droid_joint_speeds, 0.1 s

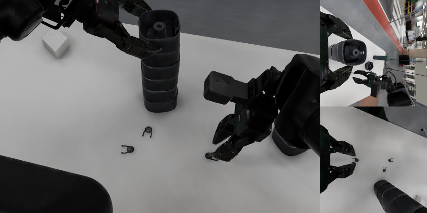R joints -71 -37 89 -69 -19 14 60, 513 -146 44, -6 40 -91, 99 13 -1, 27. L joints -66 26 -57 -65 32 30 -50, 642 9 221, 26 -78 -57, -95 -32 0, 81. Camera -13 -144 951, 55 13 -83, 23 -97 0

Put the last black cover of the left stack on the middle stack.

[0.04, 0.05, 0.01, 0.07, 0.01, -0.03, -0.03, 0.71, 0.00, 0.00, 0.00, 0.00, 0.00, 0.00, 0.00, 0.00]
